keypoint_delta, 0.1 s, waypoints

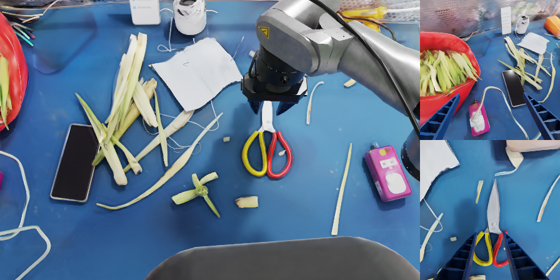R 122 719 331, -2 100 -6, 100 2 -4, 40. L -423 534 169, 26 60 76, 95 -3 -30, 101. Camera 779, 0 94 35, 100 0 0

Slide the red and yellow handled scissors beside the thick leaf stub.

R503505494498501495508499494
